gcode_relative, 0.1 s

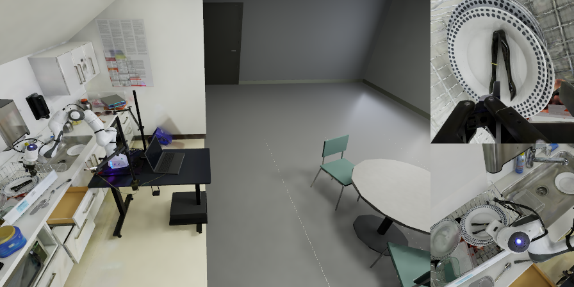R 610 325 207, 48 -7 -88, -74 51 -44, 69. Camera -948 1936 1553, -5 -83 -56, -100 6 0

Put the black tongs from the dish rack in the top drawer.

G91 G1 X17.4 Y-2.8 Z-14.9 A-0.4 B1.8 C-0.1 S70.0
